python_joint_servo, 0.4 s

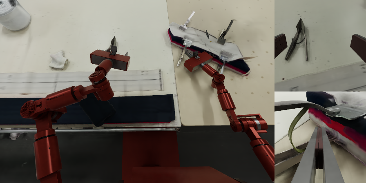R joints 150 -85 -105 -22 85 27 -75, 764 -204 21, 84 45 -30, 47 -88 -1, 0. L joints 3 68 -7 -95 -40 75 -63, 630 246 185, 78 -9 -62, -18 -98 -9, 94. Camera 234 136 716, 30 0 -95, 1 -100 0
right.servo_j([2.618, -1.486, -1.832, -0.377, 1.482, 0.474, -1.315])
right.gripper.move(0.000)
left.servo_j([0.049, 1.183, -0.126, -1.658, -0.703, 1.302, -1.091])
left.gripper.move(0.094)

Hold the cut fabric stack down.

right.servo_j([2.627, -1.495, -1.831, -0.350, 1.509, 0.468, -1.349])
left.servo_j([0.054, 1.174, -0.120, -1.656, -0.698, 1.297, -1.083])
